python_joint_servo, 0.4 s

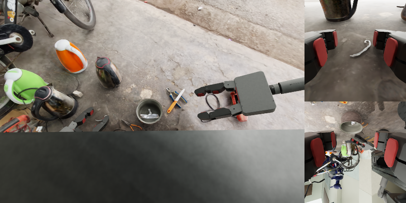R joints 149 -26 -13 71 -19 62 55, 425 -245 255, 1 85 -53, -100 2 1, 106. L joints -66 -87 68 -54 -120 58 147, 454 343 29, 82 -44 -36, -50 -86 -9, 106. Torso joints 15. Base. Camera 139 1 932, 41 -1 -91, -1 -100 0
right.servo_j([2.605, -0.458, -0.230, 1.243, -0.336, 1.080, 0.953])
right.gripper.move(0.106)
left.servo_j([-1.147, -1.518, 1.195, -0.941, -2.102, 1.016, 2.568])
left.gripper.move(0.106)
torso.move(0.015)
base.move(0.000, 0.000, 0.000)

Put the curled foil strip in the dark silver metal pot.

left.servo_j([-1.150, -1.541, 1.165, -0.953, -2.070, 1.012, 2.564])
